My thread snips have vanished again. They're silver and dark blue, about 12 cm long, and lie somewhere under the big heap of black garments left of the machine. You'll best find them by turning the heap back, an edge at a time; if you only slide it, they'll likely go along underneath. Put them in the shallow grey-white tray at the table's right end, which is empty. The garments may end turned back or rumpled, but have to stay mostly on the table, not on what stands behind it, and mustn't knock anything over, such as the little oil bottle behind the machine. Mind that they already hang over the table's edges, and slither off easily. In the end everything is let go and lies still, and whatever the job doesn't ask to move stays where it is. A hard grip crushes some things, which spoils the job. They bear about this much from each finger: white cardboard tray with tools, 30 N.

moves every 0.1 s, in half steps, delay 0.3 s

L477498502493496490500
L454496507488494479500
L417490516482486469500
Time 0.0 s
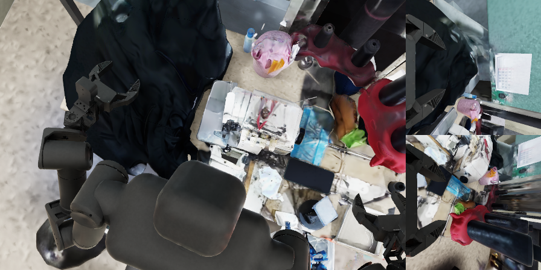C578 R617761265494557582600501507094e573766166 L445763354554529579582503443094e409784235

L395490518476484460500e490510567
L385484520476482456500e477502580
L377484522475482459500
L385486520475482459500
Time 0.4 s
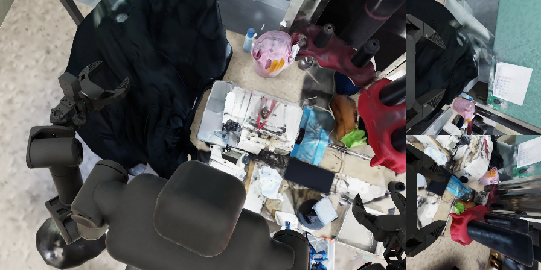C578 R617761265494557582600501507094e573766166 L435763355556530578583482447094e410786243

L387490520475482459500
L384504514471484454500e417448494
L383514511468484453500e423444489
L389526510469486455500
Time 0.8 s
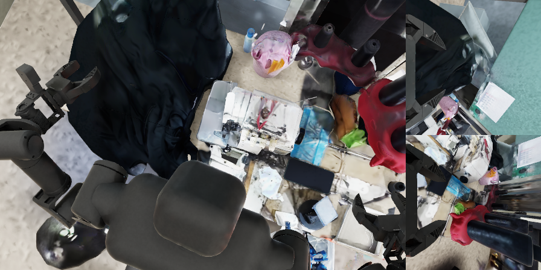C578 R617761265494557582600501507094e573766166 L415761359556527579578450462094e402783254

L395532509470490457500
L402538508470492457500e427424482
L405542506468492458500e429416486
L416558501465492459500
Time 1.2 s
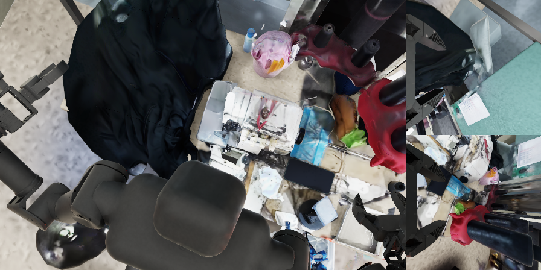C578 R617761265494557582600501507094e573766166 L394763360557524578559421482094e388773253

L428556502468490458500
L440562500474494466500e462438527
L446566499481496476500e467438536
L464582500487498491500
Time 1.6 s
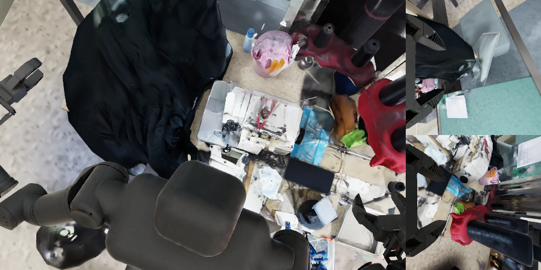C578 R617761265494557582600501507094e573766166 L376771362560522577532405502094e376759254

L481592498493498499500
L498574501
L504556503e498492510
L504538503e495488507
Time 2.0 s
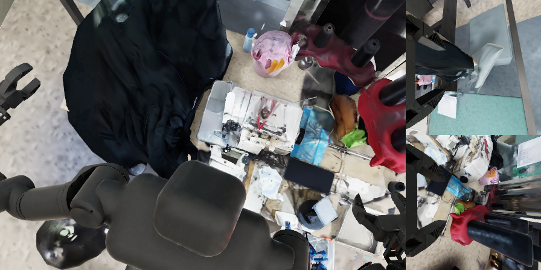C578 R617761265494557582600501507094e573766166 L367785361561521576517402513094e371750260

L503536496
L501518497
hold
L500496504
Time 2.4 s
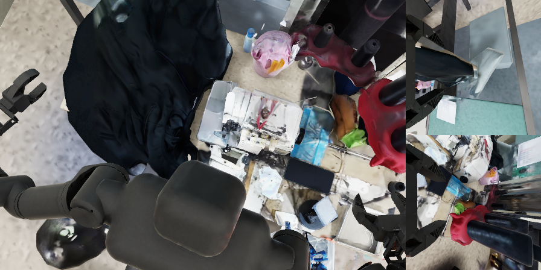C578 R617761265494557582600501507094e573766166 L368796361561521577517402513094e371750261

L500496504
L500496504
hold
hold
hold
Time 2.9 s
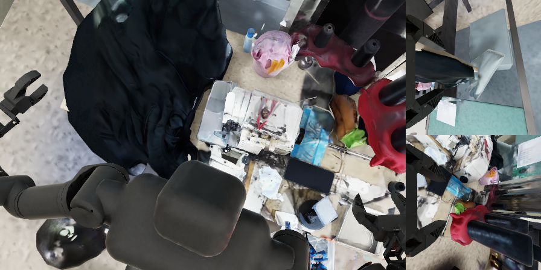C578 R617761265494557582600501507094e573766166 L368797361561521576517402513094e371750261

hold
L512508505
L523516511
L541528516
L550542516500500496500
L553536518
L552530519
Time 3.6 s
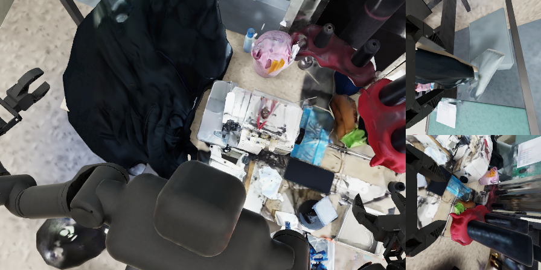C578 R617761265494557582600501507094e573766166 L370798364561522576519403513094e372752262

L543516515
L532508511
L521504506
L514506502
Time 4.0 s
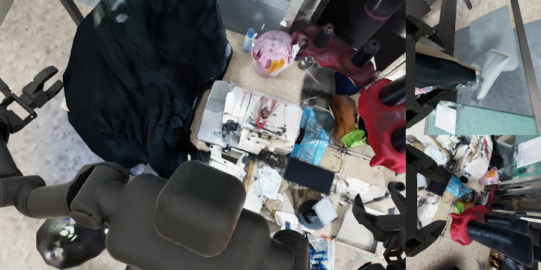C578 R617761265494557582600501507094e573766166 L380804368561521576518402513094e375758262

L510506497
L505506497
L503506496
L502506495
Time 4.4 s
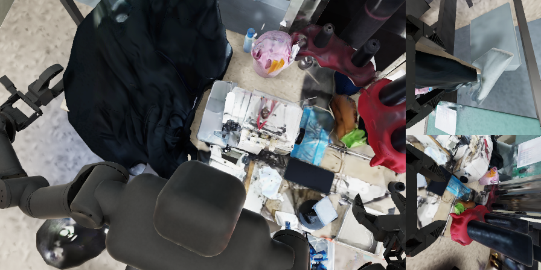C578 R617761265494557582600501507094e573766166 L383804370561521576518402513094e377760261

L502506495
L502506495
L501504497
L501504497
hold
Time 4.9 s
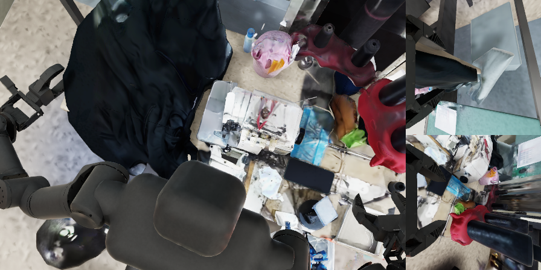C578 R617761265494557582600501507094e573766166 L383805370561521576517402513094e377761261

hold
L500500500500500500460
L500500500500500500460
L500500500500500500460
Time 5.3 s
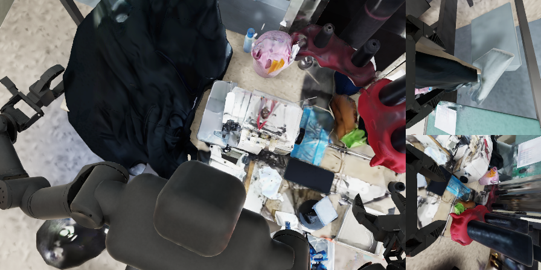C578 R617761265494557582600501507094e573766166 L384805369561521576517402513094e377761261

L500500500500500500460
L500500500500500500460
L501496502502500499460
L506488504504502498460
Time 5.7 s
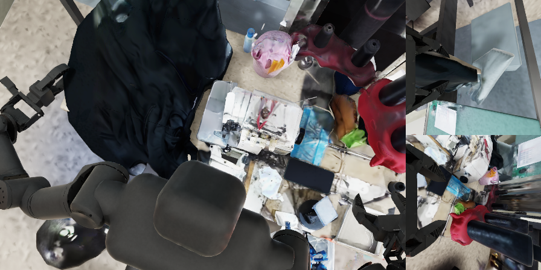C578 R617761265494557582600501507094e573766166 L383805369561521576517402513055e377761261

L506490504504502498473
L505496502500502500480
L505496502500502500481
L505496502500502500481
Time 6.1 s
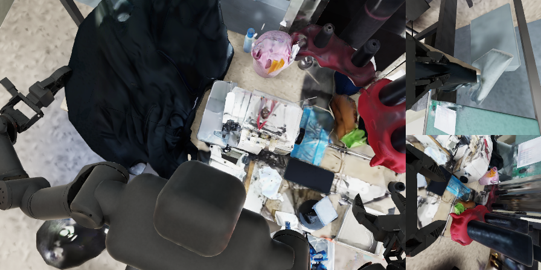C578 R617761265494557582600501507094e573766166 L383806369561521577517402513020e377761261

L505496502
L505496502
L505496502
L505496502
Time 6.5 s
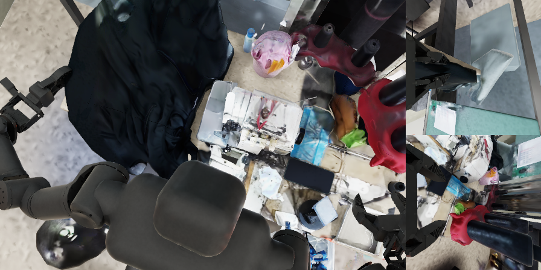C578 R617761265494557582600501507094e573766166 L383806369561521577517402513020e377761260

L505496502
L505494502
L505494502
L505496502
L505476502507502510490
L504458500512504521490
L507436496519508535490
L512426497524510544490
L518420496525512548483
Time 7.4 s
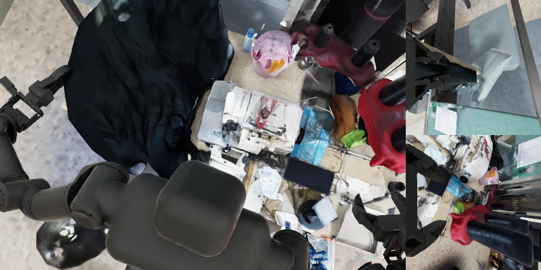C578 R617761265494557582600501507094e573766166 L383804369560522577522403511019e377761258

L523418493526514549484
L530414492525516550485
L533414490525516550486
L535412490517516543487
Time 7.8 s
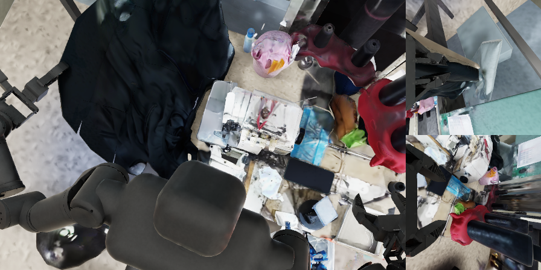C578 R617761265494557582600501507094e573766166 L384792368556530577551414496015e376759249

L531408491511514532487
L531398496508512525487
L536388500509510522490
L539388499509510522490
